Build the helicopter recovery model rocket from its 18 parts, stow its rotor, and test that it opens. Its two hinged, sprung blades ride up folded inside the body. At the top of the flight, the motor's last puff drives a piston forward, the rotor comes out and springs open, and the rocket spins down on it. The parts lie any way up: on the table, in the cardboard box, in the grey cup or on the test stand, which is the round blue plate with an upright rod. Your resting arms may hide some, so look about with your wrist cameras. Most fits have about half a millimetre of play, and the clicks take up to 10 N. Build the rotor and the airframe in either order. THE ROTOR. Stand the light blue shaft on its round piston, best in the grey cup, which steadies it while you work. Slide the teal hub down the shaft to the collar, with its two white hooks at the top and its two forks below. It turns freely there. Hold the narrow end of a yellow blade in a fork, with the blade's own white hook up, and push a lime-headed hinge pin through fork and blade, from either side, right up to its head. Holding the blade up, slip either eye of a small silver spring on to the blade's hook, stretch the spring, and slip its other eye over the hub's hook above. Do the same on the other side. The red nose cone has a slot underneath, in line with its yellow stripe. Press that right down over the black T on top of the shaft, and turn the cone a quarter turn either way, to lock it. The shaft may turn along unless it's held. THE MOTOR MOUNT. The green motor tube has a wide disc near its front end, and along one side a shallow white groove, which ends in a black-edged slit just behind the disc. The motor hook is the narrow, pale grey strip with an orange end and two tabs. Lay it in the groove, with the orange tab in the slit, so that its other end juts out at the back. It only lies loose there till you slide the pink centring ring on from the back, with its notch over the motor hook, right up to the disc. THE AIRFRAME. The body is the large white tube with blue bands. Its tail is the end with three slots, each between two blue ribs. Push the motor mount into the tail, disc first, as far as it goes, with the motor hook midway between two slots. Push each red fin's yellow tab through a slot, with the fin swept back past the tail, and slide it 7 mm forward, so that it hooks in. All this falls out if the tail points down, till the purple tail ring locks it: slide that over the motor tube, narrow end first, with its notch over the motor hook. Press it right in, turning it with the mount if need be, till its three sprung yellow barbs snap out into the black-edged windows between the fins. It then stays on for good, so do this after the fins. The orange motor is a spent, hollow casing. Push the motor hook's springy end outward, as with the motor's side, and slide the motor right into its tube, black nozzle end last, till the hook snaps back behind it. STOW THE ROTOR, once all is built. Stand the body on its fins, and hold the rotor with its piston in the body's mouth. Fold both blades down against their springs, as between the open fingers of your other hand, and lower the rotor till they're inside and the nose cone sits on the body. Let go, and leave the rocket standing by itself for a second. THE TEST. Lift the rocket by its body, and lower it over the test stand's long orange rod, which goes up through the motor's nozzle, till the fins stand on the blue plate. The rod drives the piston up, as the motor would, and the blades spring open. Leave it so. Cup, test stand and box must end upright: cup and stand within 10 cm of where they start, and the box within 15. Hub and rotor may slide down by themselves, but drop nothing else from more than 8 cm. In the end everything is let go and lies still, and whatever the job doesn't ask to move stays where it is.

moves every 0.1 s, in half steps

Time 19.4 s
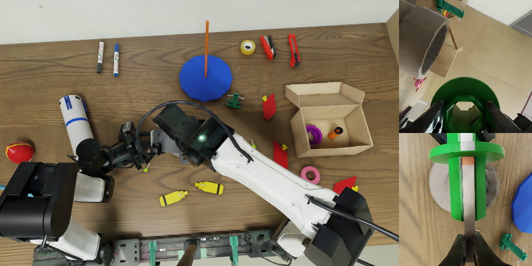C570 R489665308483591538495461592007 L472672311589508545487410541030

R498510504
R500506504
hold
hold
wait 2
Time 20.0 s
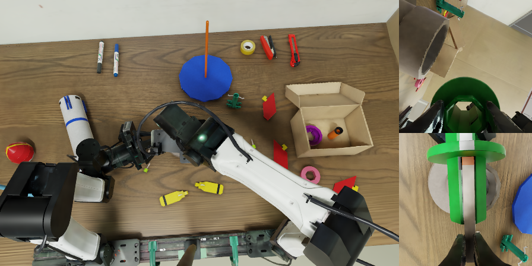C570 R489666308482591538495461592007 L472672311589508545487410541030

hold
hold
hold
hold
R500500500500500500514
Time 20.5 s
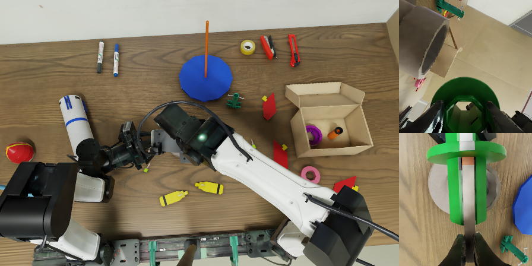C570 R489666308482591538495461592008 L472672311589508545487410541030

R500500500500500500511
R500500500500500500508
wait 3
R492476496504500504500
R484454493510498507500
R491438489508500508500
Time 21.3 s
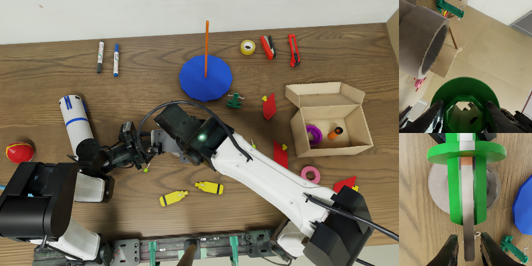C570 R489666308483591537495461592018 L472672311589508545487410541030

R499422488508502508500
R497426490508502508500
R494438492508502508500
R496456492506500506500
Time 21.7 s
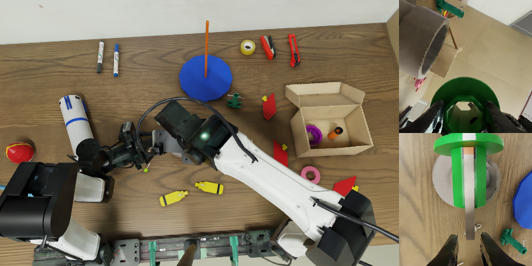C570 R491663306484592536495463593018 L472672311589508545487410541030

R497466490504500504500
R494464494506500506500
R492462496508500506500
R490462497508500508500
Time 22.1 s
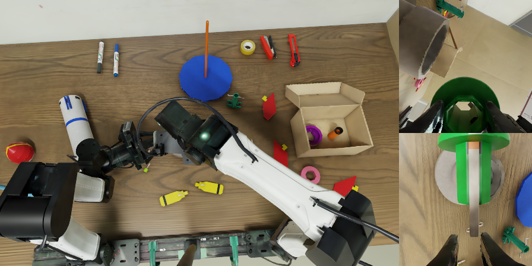C570 R491663306485592535494464593018 L472672311589508545487410541030

R490462497508500508500
R492462498508500508500
R490462497508500508500
R492464498508500506500
R492472500506502506500
R498486500
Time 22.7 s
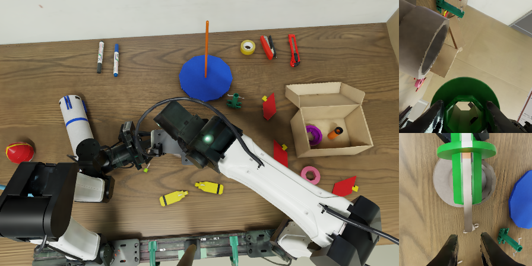C570 R490659305482591538495461592018 L472672311589508545487410541030

hold
hold
hold
R524514503496510498531
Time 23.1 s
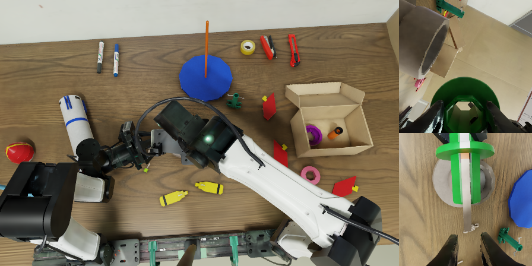C570 R490658305482591538496461592025 L472672311589508545487410541030

R548526506494518496531
R574530508492532498535
R594532509490544499521
R600532505490552501510
